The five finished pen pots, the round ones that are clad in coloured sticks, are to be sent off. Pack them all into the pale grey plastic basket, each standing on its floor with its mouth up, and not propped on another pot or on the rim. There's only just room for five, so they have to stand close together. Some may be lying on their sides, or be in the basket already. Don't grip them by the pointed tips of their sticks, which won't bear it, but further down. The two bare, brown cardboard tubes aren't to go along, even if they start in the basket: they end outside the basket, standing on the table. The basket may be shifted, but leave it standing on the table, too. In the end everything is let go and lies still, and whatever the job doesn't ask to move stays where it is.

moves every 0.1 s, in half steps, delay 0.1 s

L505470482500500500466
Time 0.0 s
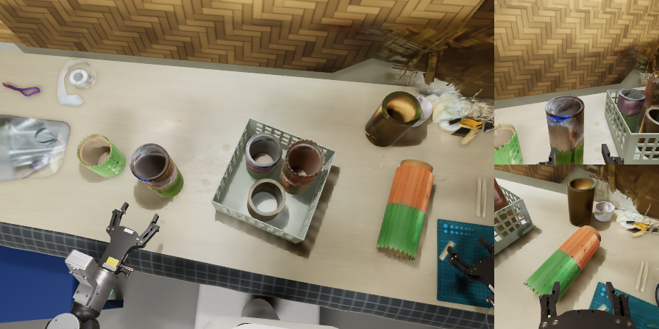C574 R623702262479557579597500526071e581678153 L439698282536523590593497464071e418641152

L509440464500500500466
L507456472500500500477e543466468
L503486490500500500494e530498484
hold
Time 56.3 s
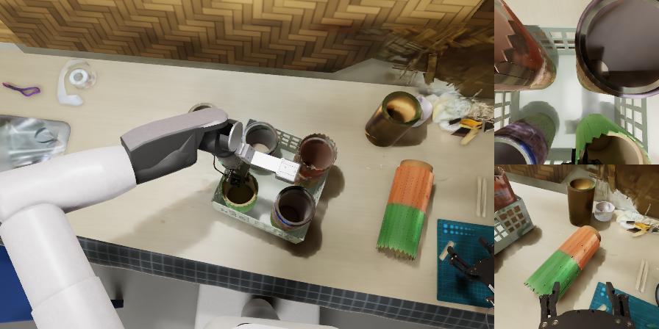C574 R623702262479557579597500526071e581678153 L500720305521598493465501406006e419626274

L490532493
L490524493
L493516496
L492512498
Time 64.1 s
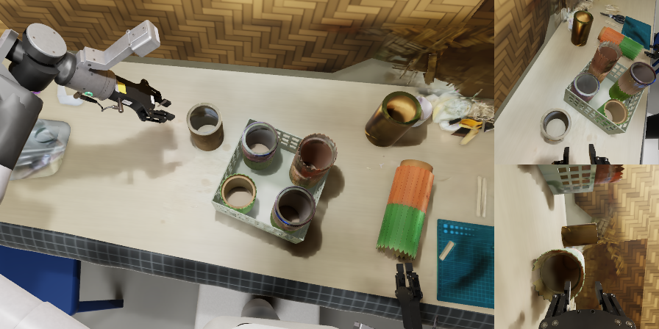C574 R596725251499503600506400503037e571663138 L458671332560580503525484404030e396615252

R499506506507496486500
R500504504504498493500
hold
hold
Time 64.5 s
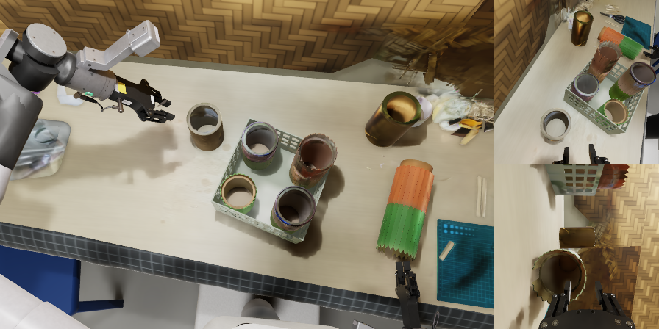C574 R596725251497500600500400500037e573664140 L458671332560580503525484404030e396615252

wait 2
R500500509
R498500517
R496500521
R496498521
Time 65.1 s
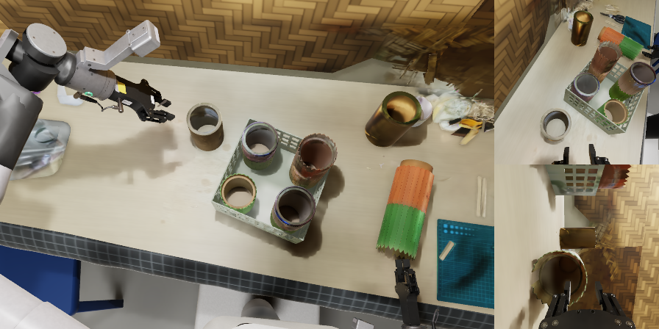C574 R596726254497501600500400501037e573665141 L458671332560580503525484404030e396615252

R498498521
R498498521
R497498519
R502498519503502499491
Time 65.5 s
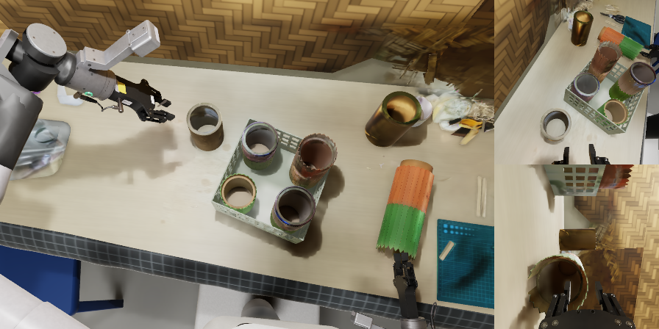C574 R595726257497501600500400501037e573667142 L458671332560580503525484404030e396615252

R506498519503502499491
R506500519500500500494e513506506
R505500516e513504506
R504500513
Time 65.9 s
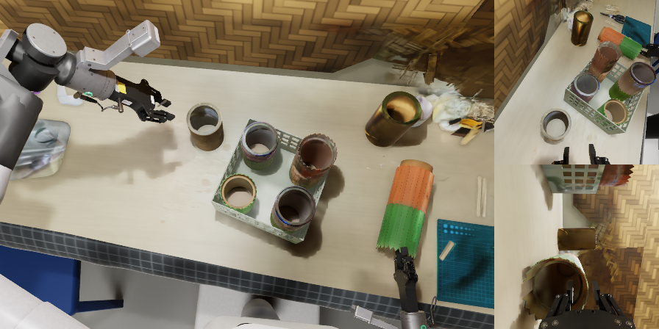C574 R597726261497500600500400500029e574669143 L458671332560580503525484404030e396615252

R504498513
R504498513
R505500512
R506500510
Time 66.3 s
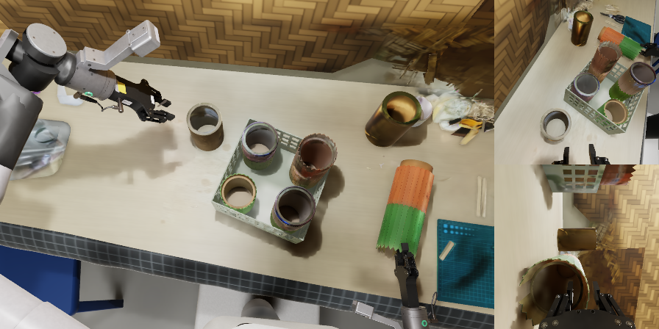C574 R597725263497500600500400500029e575670144 L458671332560580503525484404030e396615252

R504500509
R504500509
R504500509
R505500507
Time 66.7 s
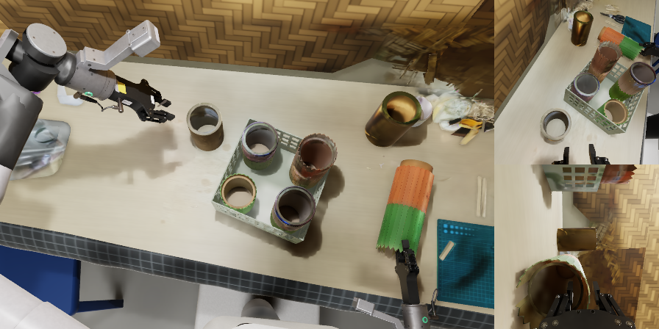C574 R598725265497500600500400500029e576671145 L458671332560580503525484404030e396615252

R505500507
R505500507
R504500509
R504500509
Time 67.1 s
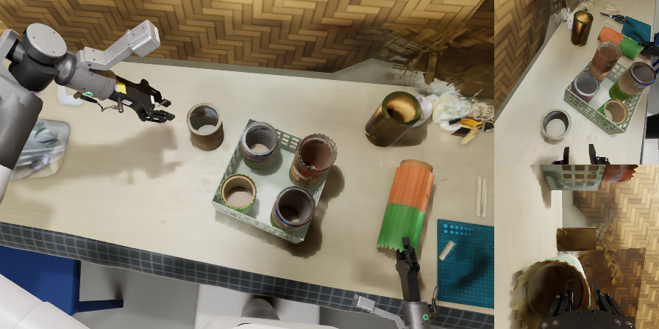C574 R598725266497500600500400500029e576672146 L458671332560580503525484404030e396615252

R504498509
R505500507
R504500504
hold
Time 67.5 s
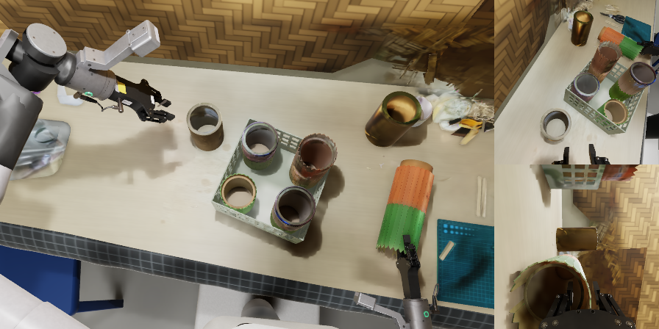C574 R599725268497500600500400500029e576672147 L458671332560580503525484404030e396615252

hold
hold
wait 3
R500500500500500500471
R500500500500500500471
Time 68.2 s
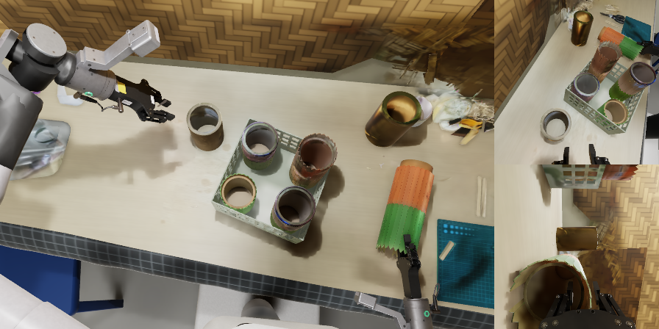C574 R599725268497500600500400500017e576673147 L458671332560580503525484404030e396615252

R500500500500500500483
R500498500500500500491
R500498500500500500490
R500498500500500500490
R496492498
R494486499500498500490
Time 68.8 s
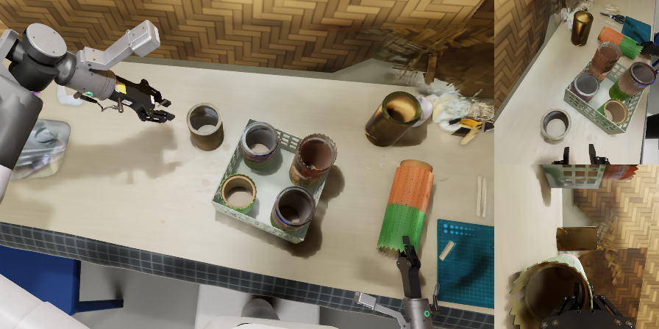C574 R599725268497501600500400501010e577672146 L458671332560580503525484404030e396615252

R487472500501492503490
R482458500501490503490
R478442500499486502490
R472434502499484502490
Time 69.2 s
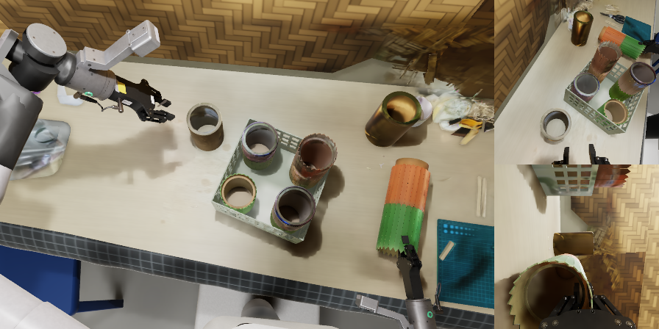C574 R595719268490502600502400502010e578668144 L458671332560580503525484404030e396615252

R471430504501484503490
R470432505500484504490
R475442505499486502490
R479450505500488500490
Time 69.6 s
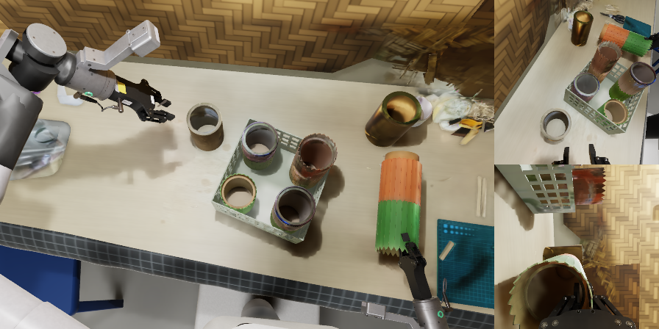C574 R590707269480503598504400503010e581662140 L458671332560580503525484404030e396615252

R487470503
R495486502
R500496500
R500496500
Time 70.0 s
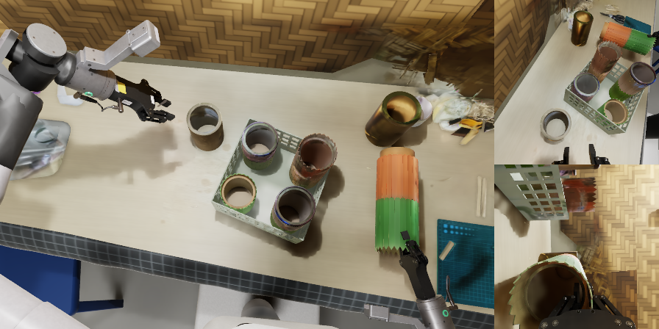C574 R589703269477503597504400504010e583660139 L458671332560580503525484404030e396615252

R500496500
R500496500
R500496500
R499496502
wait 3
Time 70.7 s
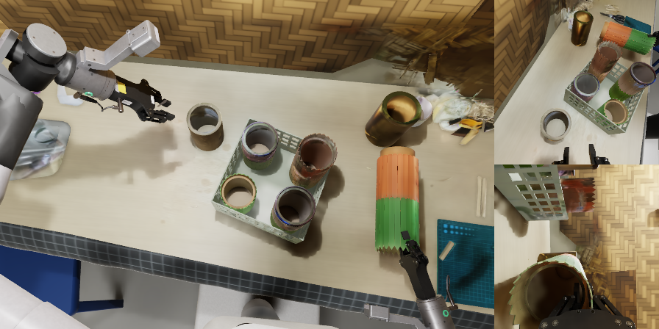C574 R589703269477502597504400503010e583660139 L458671332560580503525484404030e396615252

hold
R492482507499498502490
R484464514498494504490
R471436526497488505490
R464422536497486505490
R459414542498486504490
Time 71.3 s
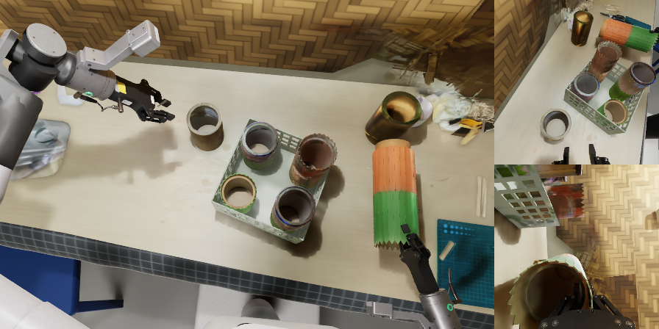C574 R584692274471503596508401506010e586659140 L458671332560580503525484404030e396615252

R460420545498486504490
R461422547498486504490
R461424552496486503490
R460426558496488503490
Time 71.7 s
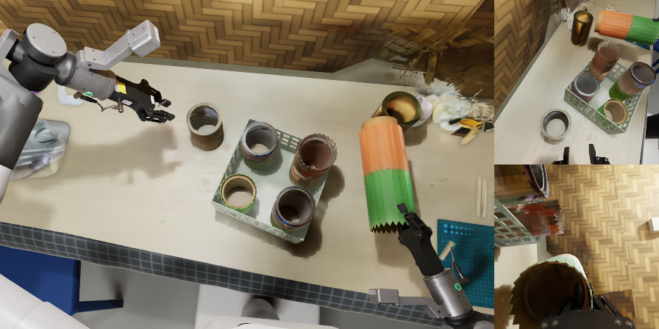C574 R577677283463505593512401511010e595659145 L458671332560580503525484404030e396615252

R458428562496488503490
R455434567495488502490
R455438571493488501490
R465454552496490500490
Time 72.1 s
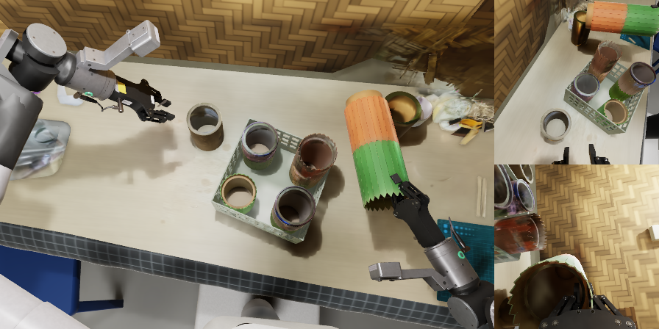C574 R569665297456510589515403518010e607662156 L458671332560580503525484404030e396615252

R477470533501494498490e529514550
R483484525498498499490e517512538
R486486524497498501490
R486484524497496501490
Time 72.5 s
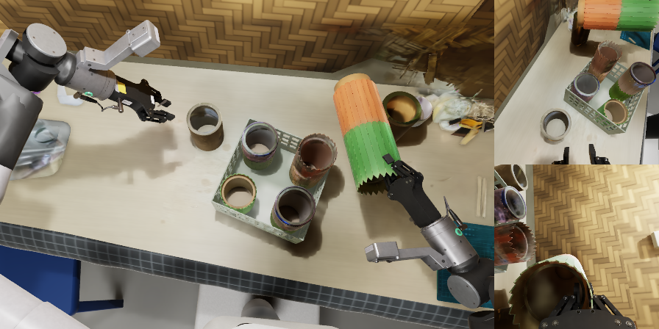C574 R565660302454511588514403520010e614665166 L458671332560580503525484404030e396615252

R491490518
R491492518496498498490
R489492521
R487488525496498498490
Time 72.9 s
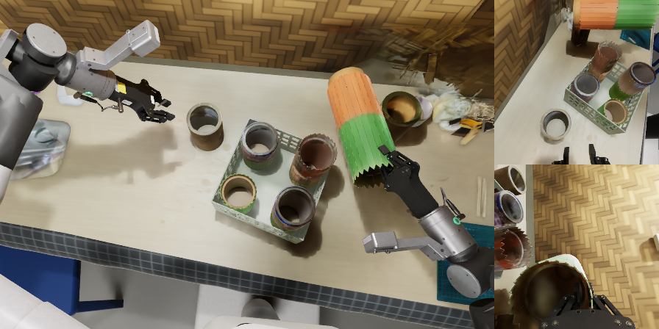C574 R563658306453513587515404522010e618664173 L458671332560580503525484404030e396615252

R486488524496498500490
R492492516
R492492516498498499490
R489494521494498499490
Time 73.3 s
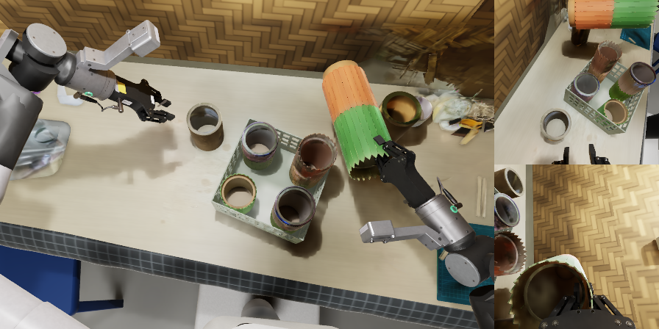C574 R560657310451515586515404525010e622663180 L458671332560580503525484404030e396615252

R486490524
R488490519498500499490
R488492519496498500490
R487492521494498499490
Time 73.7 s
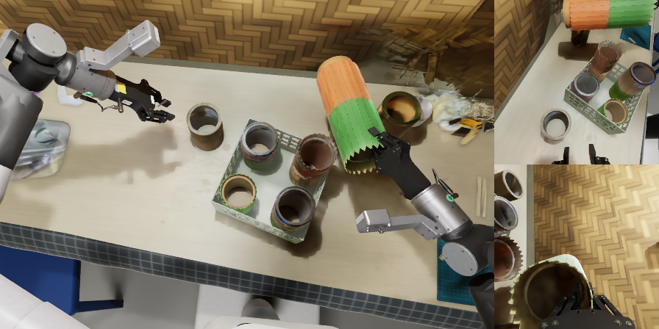C574 R557656314450518585515406529010e624662187 L458671332560580503525484404030e396615252

R489490521496498498490
R485488521496498500490
R484490523494498499490e500508545
R488488519
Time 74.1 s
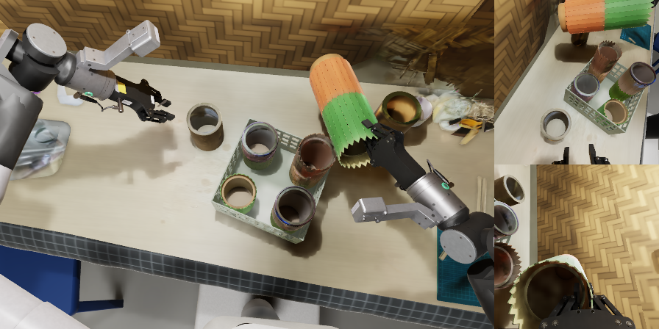C574 R554655317449523583514407534010e626662194 L458671332560580503525484404030e396615252

R488486519496500500490
R483492521491500500490
R484488519
R485486517496498500490
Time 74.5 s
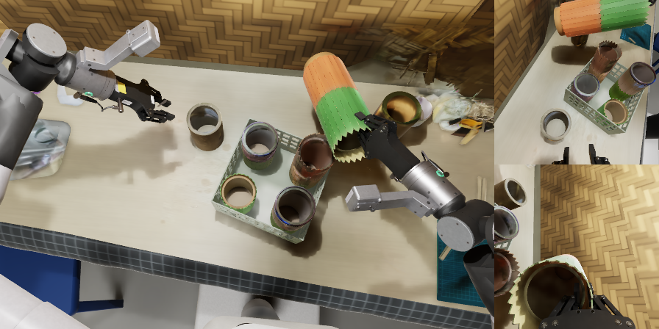C574 R551653321449526582514409538010e625663202 L458671332560580503525484404030e396615252

R482490518491498500490
R482486518494498499490
R480484517496498500490
R480486517491498500490
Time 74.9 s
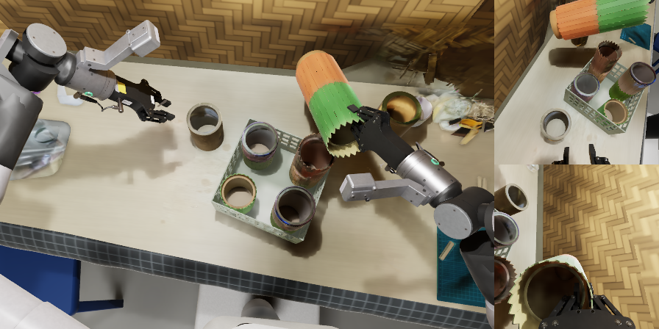C574 R547652323447531579513411544010e624664211 L458671332560580503525484404030e396615252

R478486518491498500490
R476482517491498500490
R475484514489496499490
R475482514491496500490
